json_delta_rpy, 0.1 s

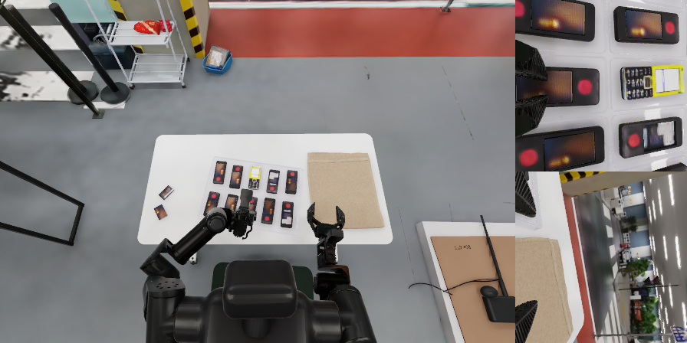R 436 -279 140, 99 -10 -12, -11 -99 -12, 95. L 409 60 29, 43 -8 -90, -16 -99 1, 19. Camera 66 -10 1243, 42 3 -91, 3 -100 -2

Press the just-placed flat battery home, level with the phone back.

{"left": {"grip": 0.19}}
